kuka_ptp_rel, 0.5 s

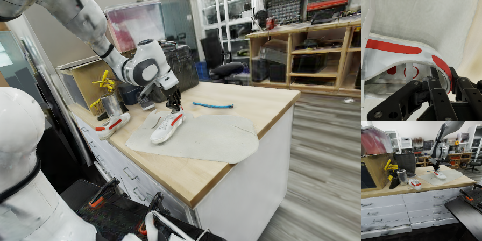R joints 30 34 -23 -119 31 165 67, 649 49 68, 28 0 -96, 95 10 28, 19. Camera -26 -420 431, 73 51 -46, 47 -86 -21

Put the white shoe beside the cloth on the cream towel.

PTP_REL {A1 0.54, A2 0.15, A3 -0.53, A4 0.03, A5 0.76, A6 -0.20, A7 -0.56}
GRIP(0.2)
